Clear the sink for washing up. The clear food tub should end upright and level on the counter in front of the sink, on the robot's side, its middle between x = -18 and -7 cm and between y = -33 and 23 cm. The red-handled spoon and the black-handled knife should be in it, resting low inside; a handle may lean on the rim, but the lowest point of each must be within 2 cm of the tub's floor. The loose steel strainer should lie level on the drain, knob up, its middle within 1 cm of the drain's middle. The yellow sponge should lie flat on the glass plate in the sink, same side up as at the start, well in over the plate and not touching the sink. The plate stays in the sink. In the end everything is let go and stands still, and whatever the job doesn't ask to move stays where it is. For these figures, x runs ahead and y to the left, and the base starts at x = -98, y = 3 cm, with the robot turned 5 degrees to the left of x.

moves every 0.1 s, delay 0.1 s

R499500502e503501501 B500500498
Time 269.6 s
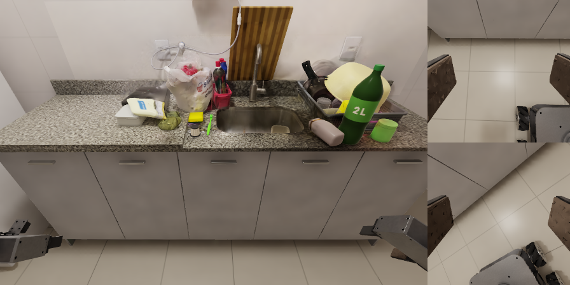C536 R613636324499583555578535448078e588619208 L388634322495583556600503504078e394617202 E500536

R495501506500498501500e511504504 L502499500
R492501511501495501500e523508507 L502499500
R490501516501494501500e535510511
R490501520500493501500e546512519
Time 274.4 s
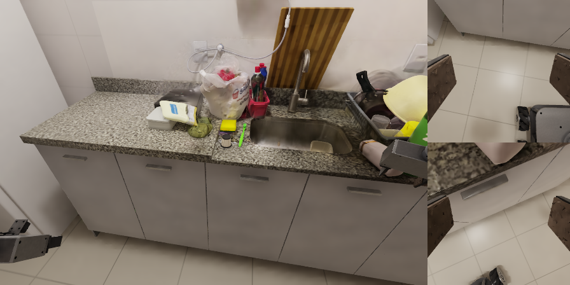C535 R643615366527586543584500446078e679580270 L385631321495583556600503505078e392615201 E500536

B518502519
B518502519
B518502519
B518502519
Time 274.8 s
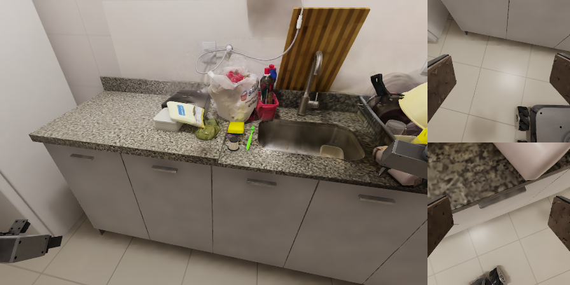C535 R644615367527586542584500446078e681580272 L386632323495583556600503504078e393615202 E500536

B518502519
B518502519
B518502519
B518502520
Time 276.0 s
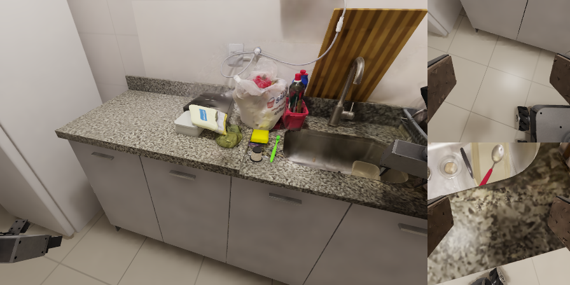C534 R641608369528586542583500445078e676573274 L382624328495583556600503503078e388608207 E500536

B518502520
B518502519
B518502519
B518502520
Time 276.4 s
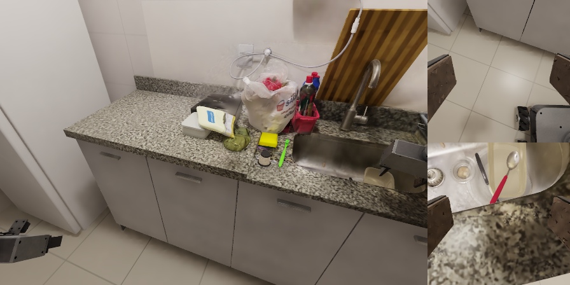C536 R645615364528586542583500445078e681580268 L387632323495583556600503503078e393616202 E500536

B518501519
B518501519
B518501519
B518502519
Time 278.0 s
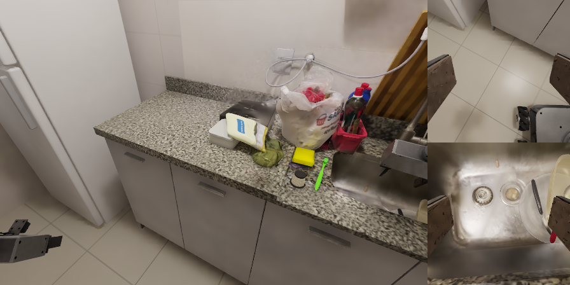C536 R643617364528586542583500445078e679582268 L385634322495583556600503503078e391617202 E500536

hold
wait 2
R500505504499501501500e499502502
R499519513497501504500e495507508
R498537523495502507500e491512513
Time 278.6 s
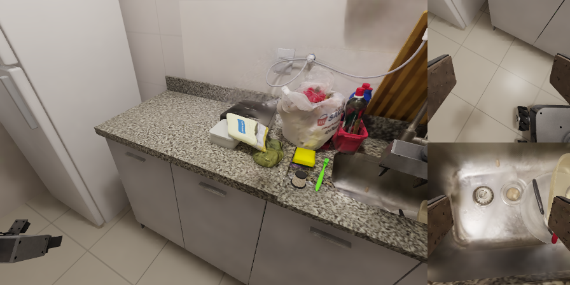C536 R644621366527588540582501443078e677584270 L385634323495583556600503503078e391617202 E500536

R498553530494503508500e486516519
R498565533492504507500e483518523
R498570532492504506500e481517527
R499567528493504504500e481515525
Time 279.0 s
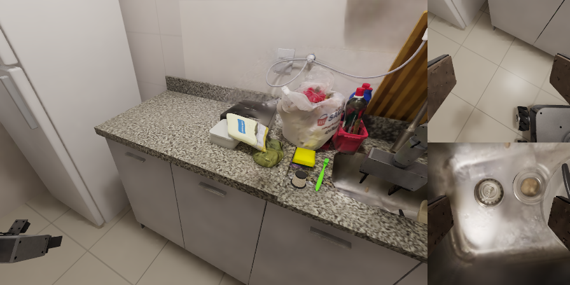C536 R644643378519593530579503439078e672589277 L385634322495583556600503503078e391617202 E500536

R500559521494503502500e482512523
R502547515495502501500e486508518
R502528509e491505511
R499510503e496502504
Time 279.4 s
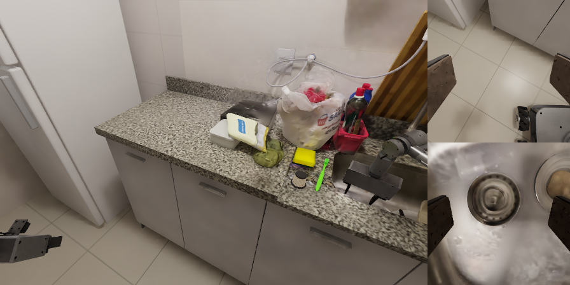C536 R645668386518596521576500435078e666594285 L385634322495583556600503503078e391617202 E500536

hold
hold
hold
hold
R500503502496500503460
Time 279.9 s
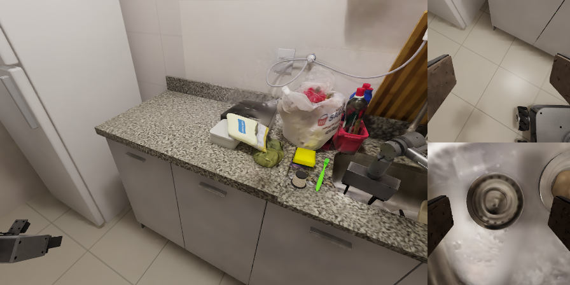C536 R644668386518596521576500435078e665594286 L385634323495583556600503503078e391617202 E500536

R500506503493500506460
R499505503494500505463
R499505502494500505479
R499504503494500505492
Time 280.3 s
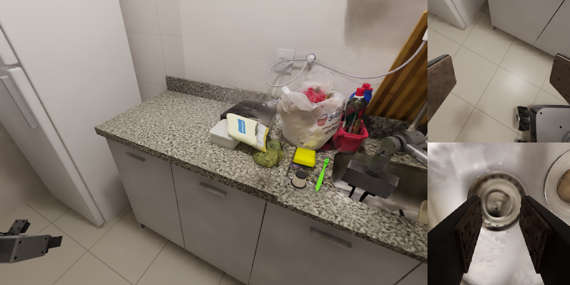C536 R645670388511598513577500436028e662594291 L385634323495583556600503503078e391617202 E500536

R499504503494500505500
R499503502495500504500
R499503501497500503500
R499503501498500502500
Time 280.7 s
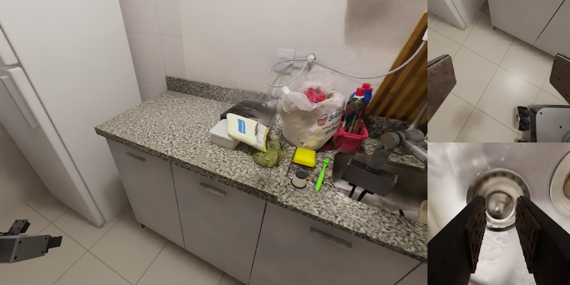C536 R645672389505600506577500436023e659594296 L385634323495583556600503503078e391617202 E500536

R500504501497500502500
R499503501497500502500
R499502501
R499502501499500502500
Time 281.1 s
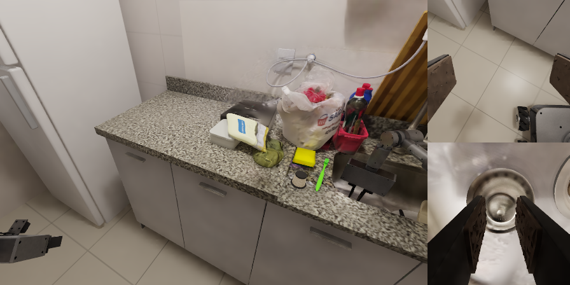C536 R644673389502600502577500436023e657594298 L385634323495583556600503503078e391617202 E500536

R500502501
R500502500
R499502500
R500503500
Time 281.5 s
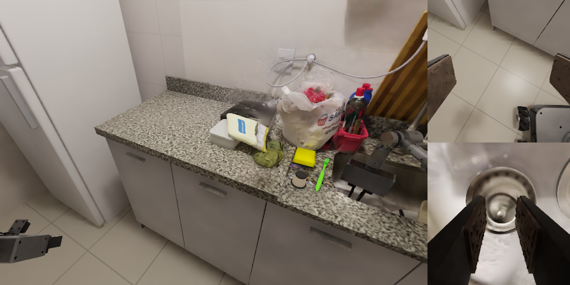C536 R644674389500600501577500436023e657594299 L385634323495583556600503503078e391617202 E500536

R500503500
R500502500
R500503500
R500503500
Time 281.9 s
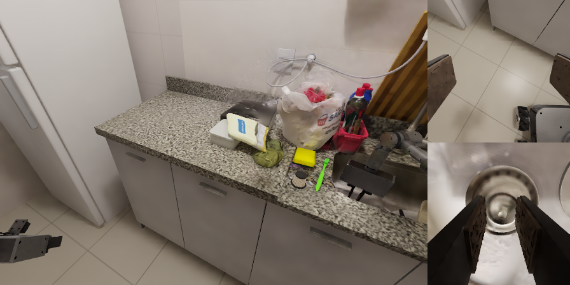C536 R644675389500600501577501436023e656594299 L385634323495583556600503503078e391617202 E500536

R500502500
hold
hold
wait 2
R500500500499500500477
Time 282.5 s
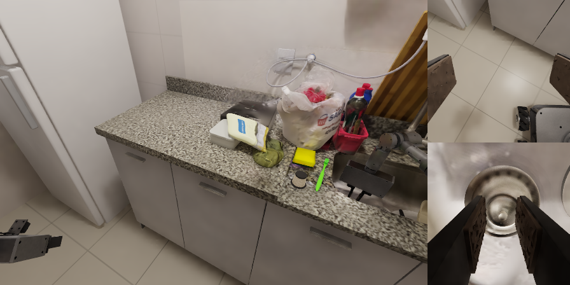C536 R644675389500600501577501436023e656594299 L385634323495583556600503503078e391617202 E500536

R500500500499500500477
R499500500500500500494
R500501500500500500495
R500500500500500500495
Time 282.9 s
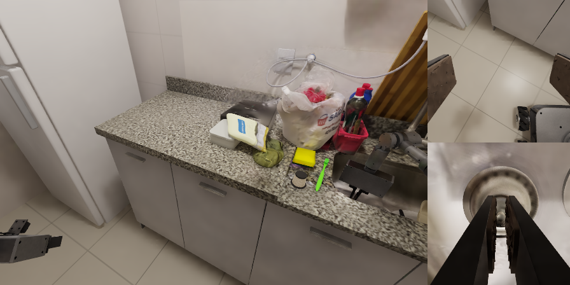C536 R644675389500600501577501436006e656594299 L385634323495583556600503503078e391617202 E500536

R502495499
R504492498
R507495496
R510498494
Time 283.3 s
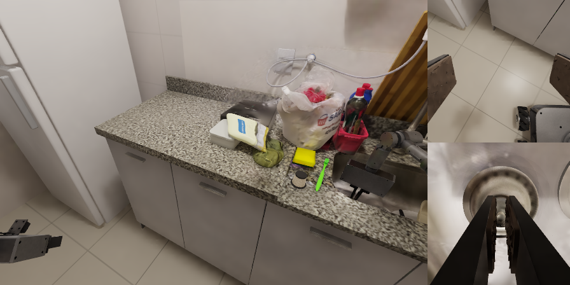C536 R645674389500600501577501436006e657594298 L385634323495583556600503503078e391617202 E500536

R511500494
R511501494
R511501494
R511500494
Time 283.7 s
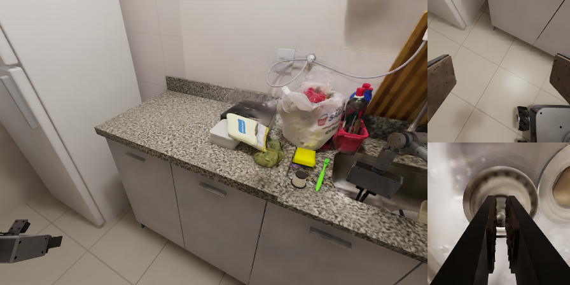C536 R649674386500600500577500436006e659593296 L385634323495583556600503503078e391617202 E500536

R511500494
R511501494
R511501494
R510500494
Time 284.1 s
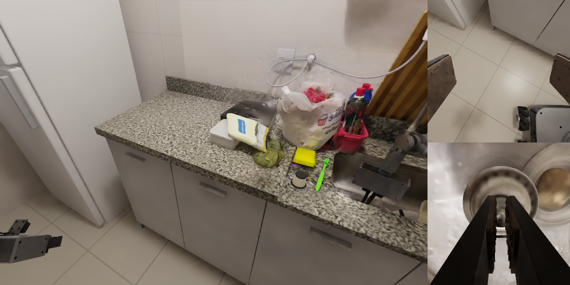C536 R654674383500600500577500436006e662592293 L385634323495583556600503503078e391617202 E500536

R510500494
R510501494
R507501496
R506500497
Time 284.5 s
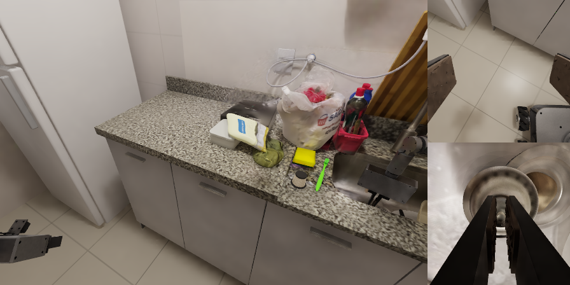C536 R658674381500600500577500436006e664592291 L385634323495583556600503503078e391617202 E500536

R507500496
R507500496
R506501497
R506501497
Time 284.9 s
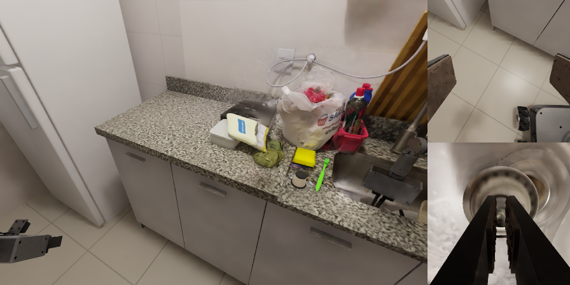C536 R661674380500600500577500436006e665591289 L385634323495583556600503503078e391617202 E500536

R505500497
R505500497
R503500498
R502501499
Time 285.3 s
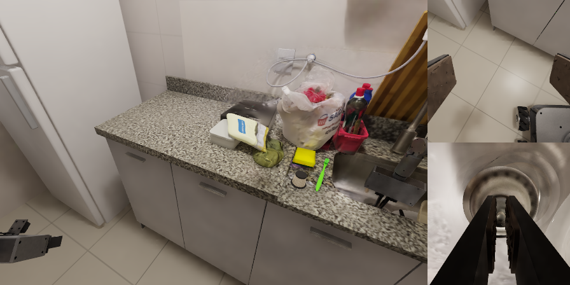C536 R663674378500600500577500436006e666591288 L385634323495583556600503503078e391617202 E500536

R503501499
R503500498
R503500498
R503500498
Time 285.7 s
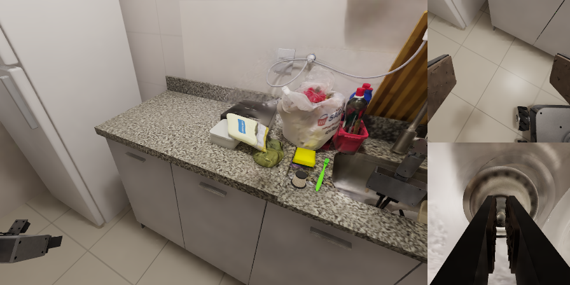C536 R664674378500600500577500436006e667591288 L385634323495583556600503503078e391617202 E500536

R503500498
R503501499
R501500500
R500501499
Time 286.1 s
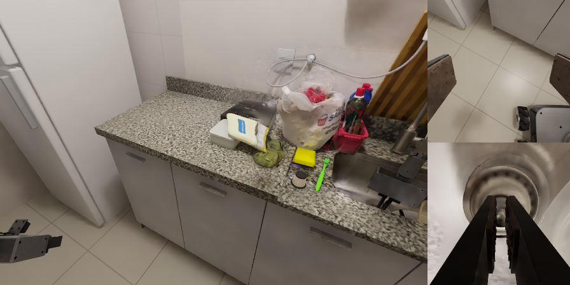C536 R665674377500600500577500436006e667591287 L385634323495583556600503503078e391617202 E500536

R501502499
R502502499
R502502499
R501502499
